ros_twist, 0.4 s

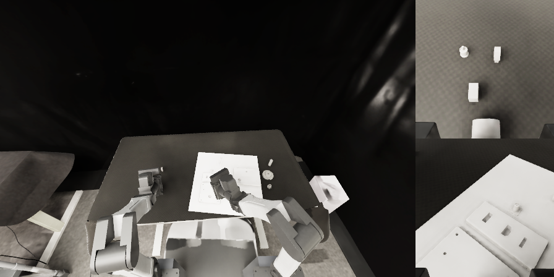R 364 -20 31, 69 44 -57, 53 -85 0, 29. L 378 303 28, 75 11 -66, 14 -99 -1, 29. Camera -58 20 865, 70 0 -72, -2 -100 -2

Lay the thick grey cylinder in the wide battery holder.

right_twist: {linear: {x: -0.001, y: 0.001, z: 0.029}, angular: {x: 0.00, y: 0.00, z: 0.00}}
right_gripper: {position: 0.028}
left_twist: {linear: {x: -0.002, y: -0.012, z: 0.086}, angular: {x: 0.00, y: 0.00, z: 0.00}}
left_gripper: {position: 0.000}
